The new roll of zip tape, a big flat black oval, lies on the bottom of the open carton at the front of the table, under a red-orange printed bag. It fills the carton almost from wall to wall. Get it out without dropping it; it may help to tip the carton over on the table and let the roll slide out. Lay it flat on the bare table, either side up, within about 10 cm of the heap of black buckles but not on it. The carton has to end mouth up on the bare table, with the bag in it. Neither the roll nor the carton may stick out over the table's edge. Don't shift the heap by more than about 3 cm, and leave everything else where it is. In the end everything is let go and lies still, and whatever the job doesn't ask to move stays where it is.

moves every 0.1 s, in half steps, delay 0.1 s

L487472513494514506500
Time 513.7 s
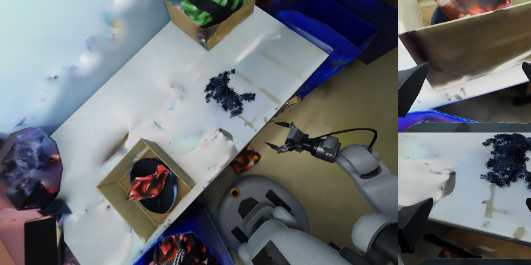C579 R559687277427555540550503587099e658644169 L444691161459558571586499550099e542645054

L473442524489528508500
L457422536487532513500
L454422539486532514500e335462460
L456434546486532514500e326440468
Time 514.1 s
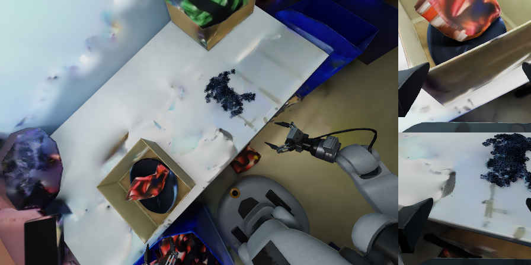C579 R559687277427555540550503587099e658644169 L439680166469561573594507533099e522644049

L456450549484532513500
L458466555484532510500
L458474558484530510500e344418518
L471490542477526508500e364404524
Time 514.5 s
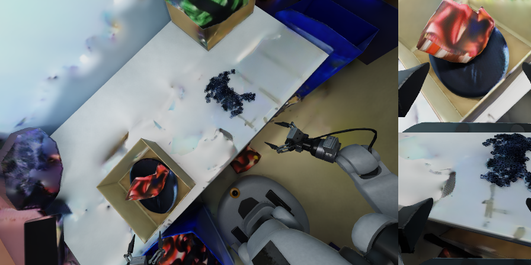C579 R559687277427555540550503587099e658644169 L432670175480566573598516512099e492634047

L479500527470522507500
L486504522469520505500
L484502524469518505500
L483502525469518505500
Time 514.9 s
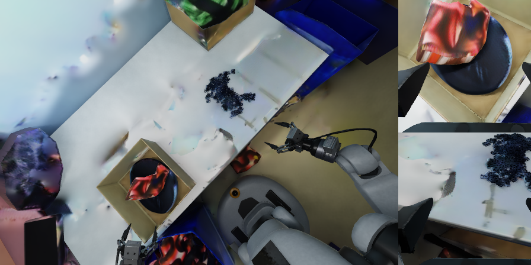C579 R559687277427555540550503587099e658644169 L428669183490580560597521489099e464614055

L484504527469520505500
L483508525467518507500
L483508525467516507500
L477508522465518510500e446350617
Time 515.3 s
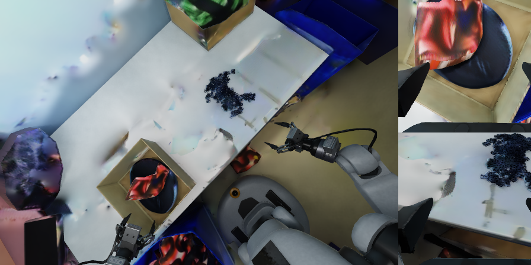C579 R559687277427555540550503587099e658644169 L426670188495590543593520470099e448595071

L477510528466518508500e460362628
L474512528469518508500
L478516535469520505500
L480518539469520505500e491420654
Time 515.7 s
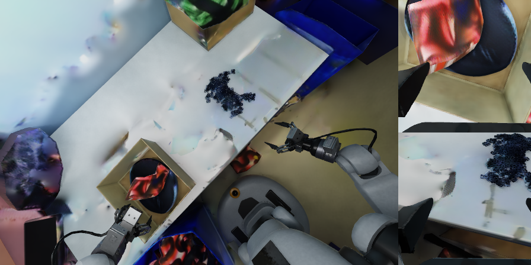C579 R559687277427555540550503587099e658644169 L423672193495597525588516455099e440572093

L478516544470518507500e505426660
L474516539469518508500
L477518539467518507500
L477516542469518505500
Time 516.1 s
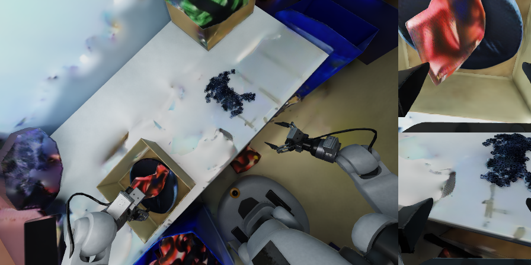C579 R559687277427555540550503587099e658644169 L420675202493600500578506438099e440558127

L477514545470518507500e532494645
L477512542473518507500e535502630
L477510534477516505500
L480510525482510504500
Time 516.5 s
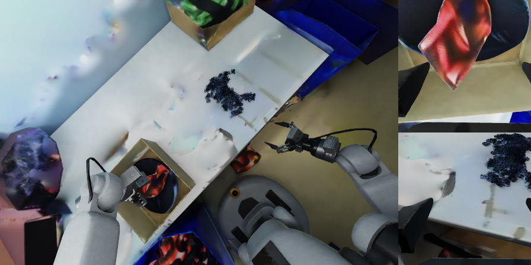C579 R559687277427555540550503587099e658644169 L417678210489598483569495428099e445557152

L487506515490504504500
L491504514491504503500
L490504513490506501500
L493506515491508503500
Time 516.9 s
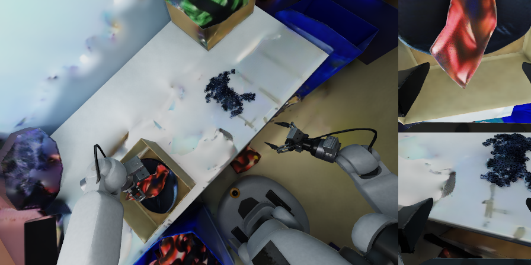C579 R559687277427555540550503587099e658644169 L415679214485595473565489425099e448561164

L491504511491506503500
L494504508491504503500
L494506511493504501500e500524520
L493504510493504501500e497524517
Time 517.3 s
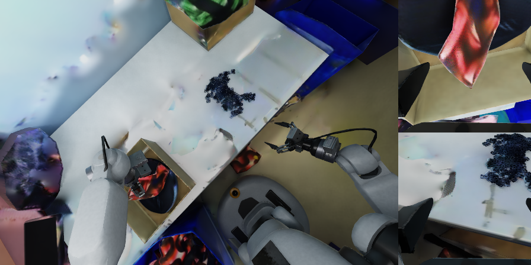C579 R559687277427555540550503587099e658644169 L414680216483593468562485423099e450564170

L498504510
L499500507
hold
hold
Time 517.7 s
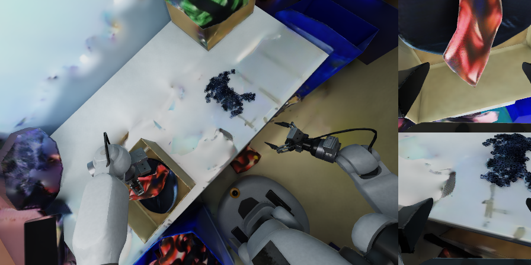C579 R559687277427555540550503587099e658644169 L413680217482592466561484423099e450567172

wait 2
L499528490
L493556479
L496552476
L493548476497500500500
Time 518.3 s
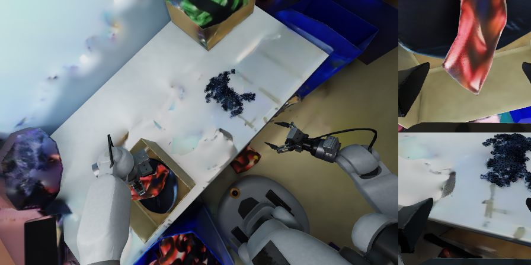C579 R559687277427555540550503587099e658644169 L412686215482593467561484422099e448570171

L492546480
L493550473e475534486
L495528483e479524484
L502524490
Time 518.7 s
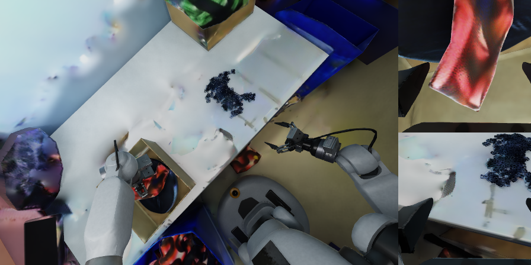C579 R559687277427555540550503587099e658644169 L410695211481592466561483422099e445574170

L499522493
L496526487
L496520487
L496516487
